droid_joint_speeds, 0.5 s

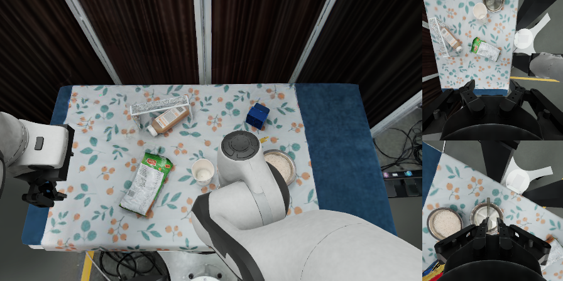R joints 18 -9 3 -161 -1 145 129, 321 -128 112, -11 -6 -99, -46 89 0, 21. L joints 1 -42 0 -153 0 113 45, 335 256 326, 3 -1 -100, -100 -2 -3, 85. Camera 179 -55 880, 39 0 -92, -1 -100 0

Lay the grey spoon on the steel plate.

done
